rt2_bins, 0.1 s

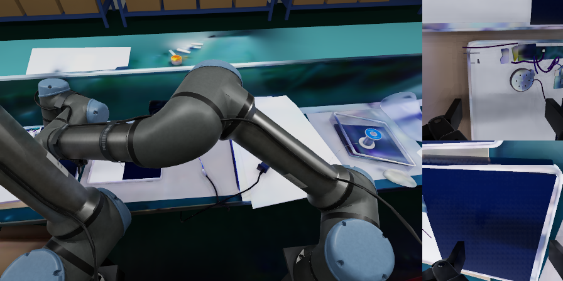R 391 447 24, -29 23 -93, 6 -97 -26, 87. L 394 623 21, 1 -21 -98, 6 -98 21, 87. Camera -120 -7 727, 65 -6 -75, -10 -100 0

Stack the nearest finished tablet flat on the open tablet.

0 128 128 127 128 128 128 0 128 128 127 128 128 128 0
